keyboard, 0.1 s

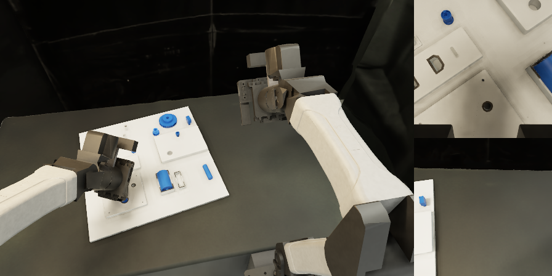R 135 512 487, -13 71 70, 98 0 18, 74. L -225 674 357, 13 86 49, 97 0 -26, 13. Camera 716, 0 77 64, 100 0 0

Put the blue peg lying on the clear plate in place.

L> a1 s1 i1 x13
